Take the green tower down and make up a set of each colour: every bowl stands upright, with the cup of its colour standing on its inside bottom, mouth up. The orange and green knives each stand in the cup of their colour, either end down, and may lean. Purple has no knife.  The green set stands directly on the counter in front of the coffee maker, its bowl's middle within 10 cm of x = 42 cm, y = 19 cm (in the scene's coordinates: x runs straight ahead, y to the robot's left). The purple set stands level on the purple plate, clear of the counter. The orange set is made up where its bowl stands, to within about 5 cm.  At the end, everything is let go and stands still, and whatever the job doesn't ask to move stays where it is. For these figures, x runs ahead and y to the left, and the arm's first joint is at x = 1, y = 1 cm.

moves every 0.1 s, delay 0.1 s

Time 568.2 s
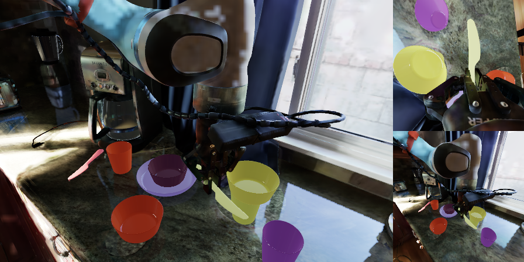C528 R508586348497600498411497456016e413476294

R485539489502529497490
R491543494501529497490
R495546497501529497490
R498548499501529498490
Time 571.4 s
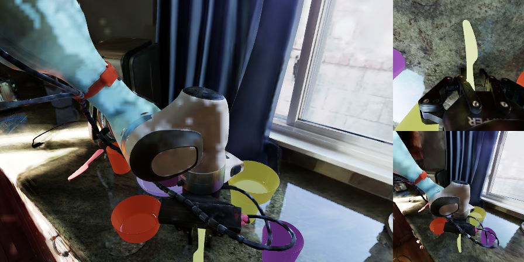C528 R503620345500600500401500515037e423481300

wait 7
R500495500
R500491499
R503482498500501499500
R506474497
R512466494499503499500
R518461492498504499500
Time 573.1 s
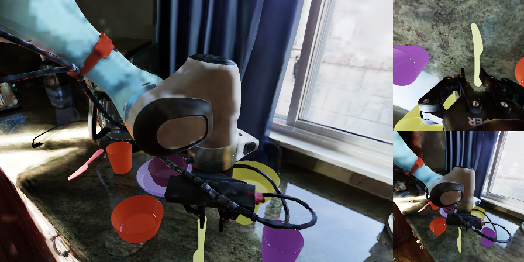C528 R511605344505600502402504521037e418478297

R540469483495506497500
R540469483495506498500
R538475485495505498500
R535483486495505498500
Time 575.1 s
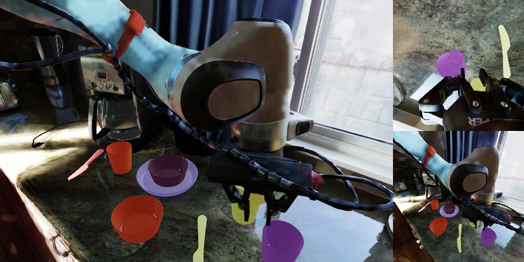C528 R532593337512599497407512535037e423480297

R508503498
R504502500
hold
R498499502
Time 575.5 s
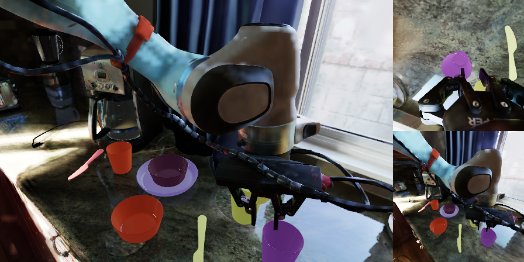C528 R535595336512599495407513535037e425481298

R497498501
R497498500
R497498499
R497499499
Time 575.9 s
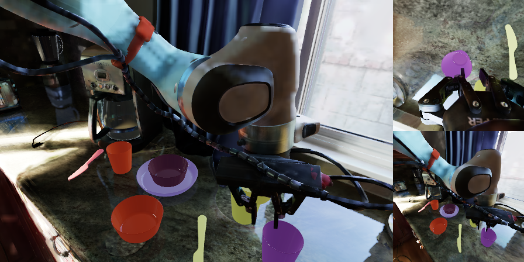C528 R535595337512599496407513535037e426481298

R497499499
R497499499
R497499499
R498507499
R499516498
R500522498
R501526498
R504524500
R505521501
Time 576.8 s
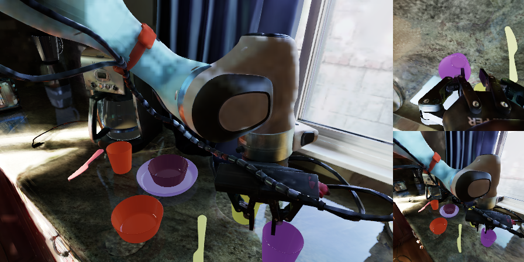C528 R534599336511599495407512535037e427482299

R505516502
R505512502
R504509502
R504507502
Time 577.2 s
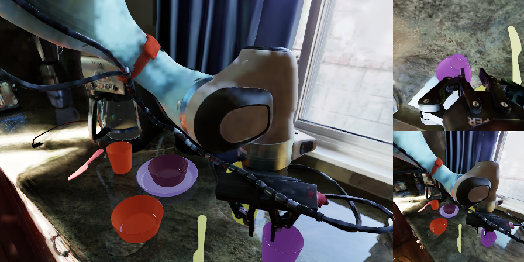C528 R534602335510599494407512535037e428483300

R504506502
R504506502
R504506501501499498464
R502506501501500499464
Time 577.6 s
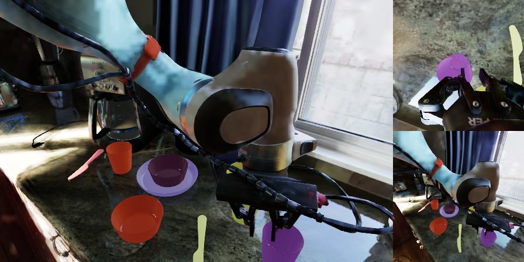C528 R535602336511599495407512535035e429483300

R501504500501500499467
R500502500500500500476
R500500500500500500486
R500499501500500500495
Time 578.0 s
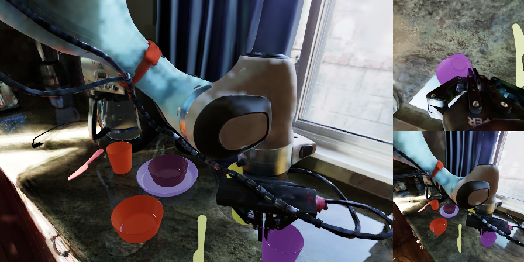C528 R535604336512599495407513535004e429484300

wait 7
R500496501
R500493501
R497487500
R494481500
R485477499
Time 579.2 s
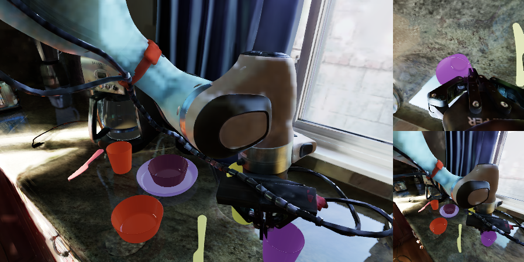C528 R535603336513599496407513535003e429483300

R475475498
R462478497
R451482496
R444485494
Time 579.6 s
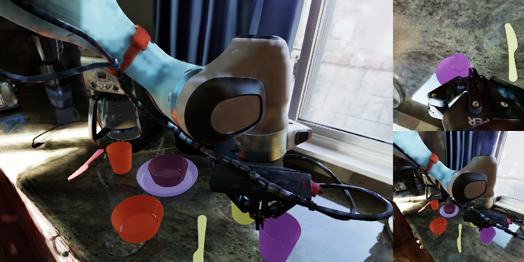C528 R532598337513599497407514535003e424481298

R440487493
R440487492
R440487492
R441487492
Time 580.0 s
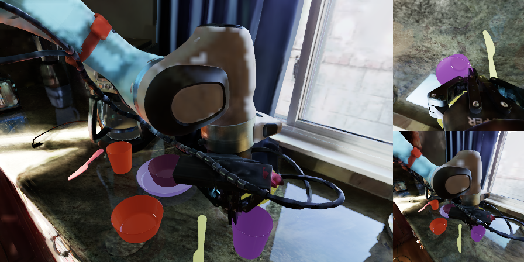C528 R518595338512599496407513535003e414476294

R441487492
R443487495
R445487498
R448486505
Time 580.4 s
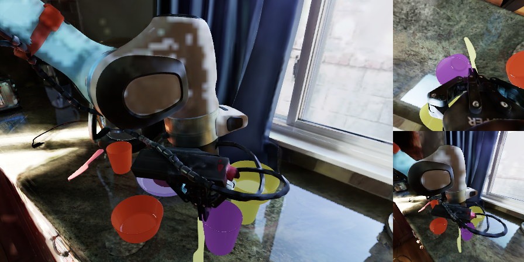C528 R503592338512599496407513535003e403473288

R451486510
R455485517
R459485521
R461485524
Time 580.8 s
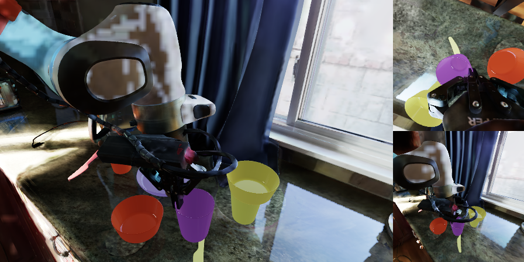C528 R491589344513599496407513534003e395472284

R462485526
R463486527
R465486528
R470486530
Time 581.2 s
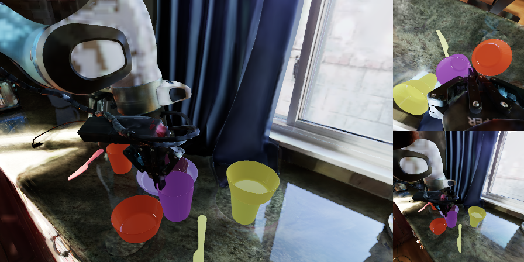C528 R481586353514599496407514534003e391472283

R476485533
R485485538
R492486542
R498489546500501503498
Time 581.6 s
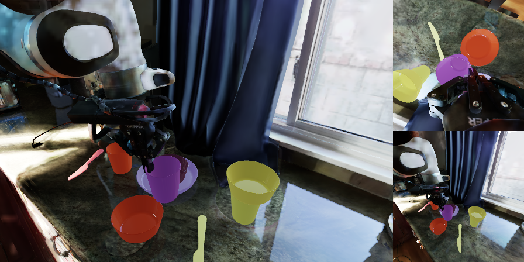C528 R475582363515599496407516533003e390472284

R501493549499501504498
R503495550499501504498
R504495551499502504498
R505495551498502504498
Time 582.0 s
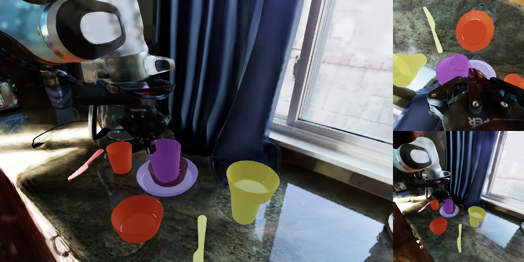C528 R474578376515599497407515533003e395472290

R506494551498501503498
R505496549498501503498
R505499546497501502498
R502508539497501502498
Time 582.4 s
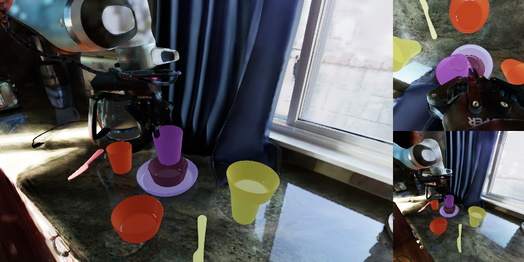C528 R475576391514599498407513534003e402474297

R500514532497501501498
R499515523497501501498
R498516516497501501498
R499514512
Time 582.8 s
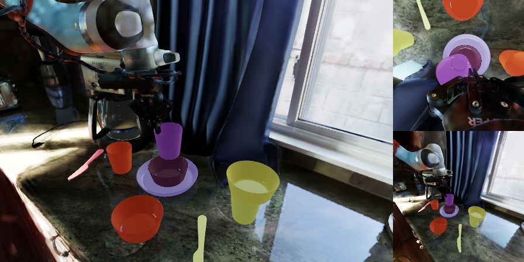C528 R474580400513599497407513534003e407476304

R499512509
R500510508
R500509508
R501507507
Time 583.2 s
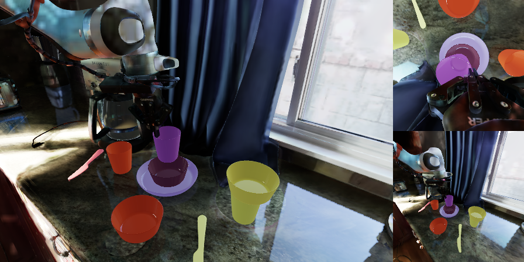C528 R472583402512599496407512535003e409478306

R501508507
R501508507
R500508507
R501507506
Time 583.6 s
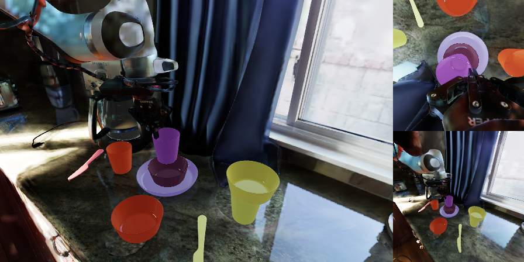C528 R472585403512599496407512535003e409478307

R502505505
R503503504
R503502503
R503501503
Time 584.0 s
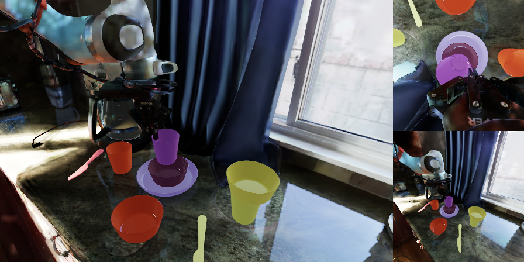C528 R471586403512599496407512535003e410478308

R502501503
R502501502
R501501501
hold
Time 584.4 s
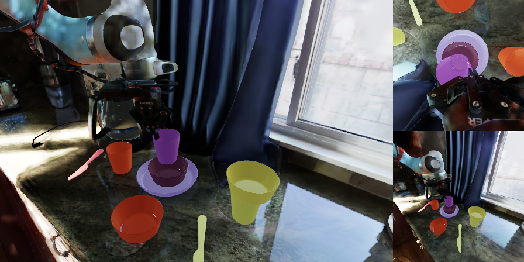C528 R472587404512599496407513535003e410479308

hold
hold
hold
hold
hold
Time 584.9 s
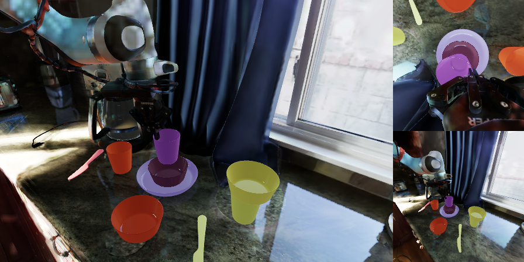C528 R472587404512599496407513535003e411479309

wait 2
R500510499
R500521498
R500521498
R500526499
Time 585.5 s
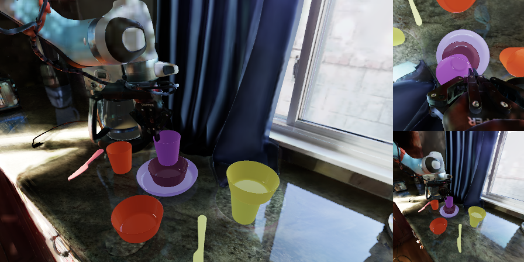C528 R472589404512599495407513535003e411479309

R499525500
R499523500
R499521499
R499517499
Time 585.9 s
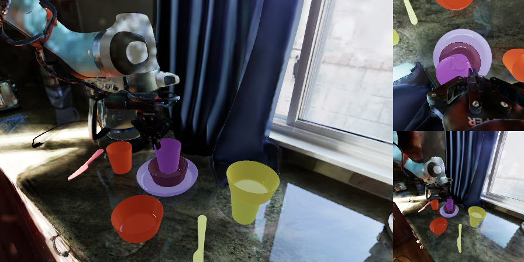C528 R472595404512599494407513535003e413481311

R499515499
R499512499
R499511499
R499512499
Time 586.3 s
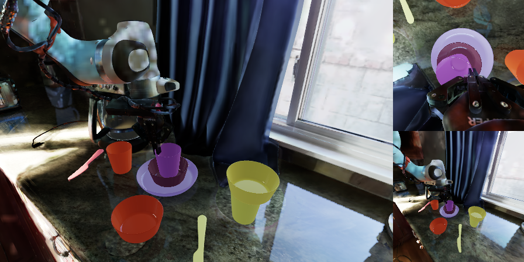C528 R472599404512599494407513535003e414482313

R499510499
R499509499
R499507499
R498506499
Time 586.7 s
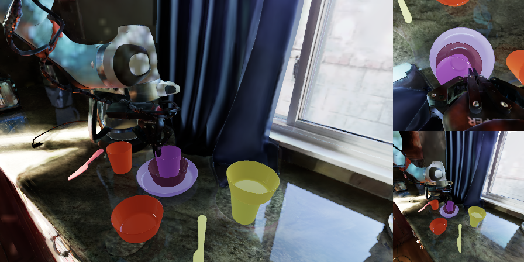C528 R472601404512599494407513535003e415482313

R498504499
R498504498
R499503498
R499503498501500499524
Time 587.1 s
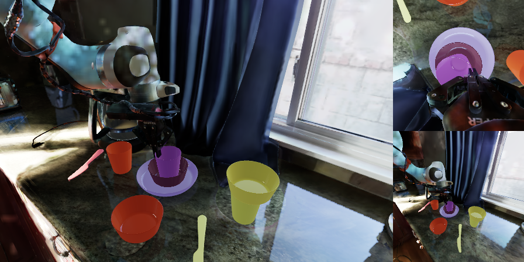C528 R472601404512599494407513535003e415482313

R499503498501500499524
R499501498501500500521
R499500498501500500512
R499498498
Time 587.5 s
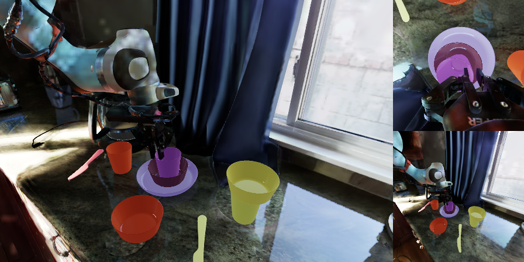C528 R472603404512599495407513535025e415482313

R499497498
R499497498
R499497499
R499498499
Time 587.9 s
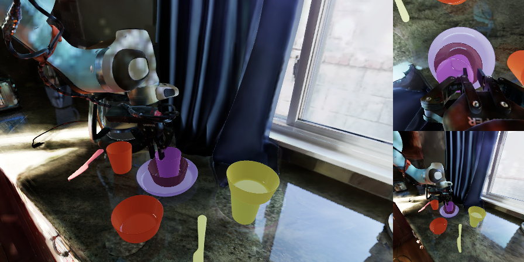C528 R472603404513599496407513535027e415482313

hold
hold
hold
hold
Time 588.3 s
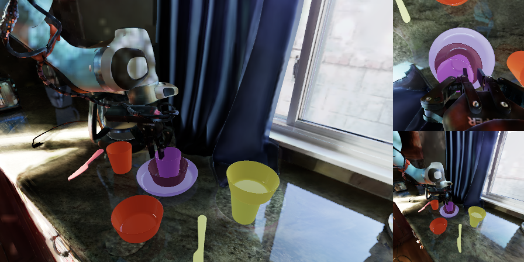C528 R472602404513599496407513535027e414482313

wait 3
R500496501
R499492501
R500482500
R500473499
R506466494498501500500
R510462490
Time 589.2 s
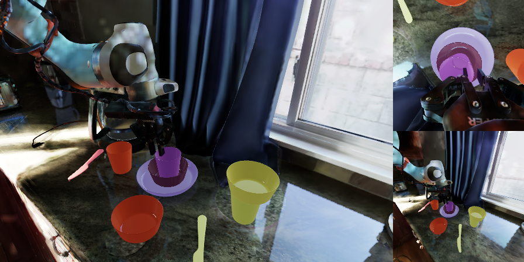C528 R472598404513599497408514536027e413481311

R520465485497501499500
R527471481498501499500
R533478477497501499500
R537484474497501500500
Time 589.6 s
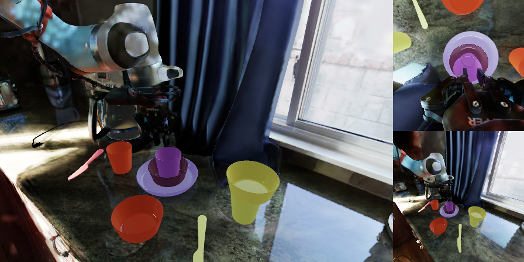C528 R478588399516599496409516539027e411479307

R539487474497501500500
R539487474497501499500
R539487475497501499508
R539486475496501499508
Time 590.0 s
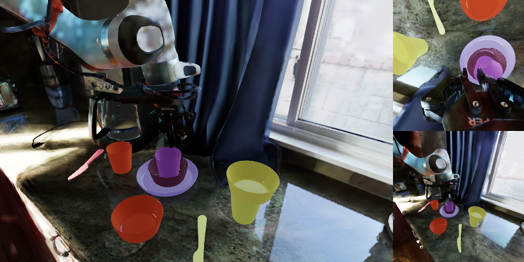C528 R490585391517598495411518543028e412478305

R540486475496501498506
R541486474496501498500
R542486474495501498500
R541487474495501498500
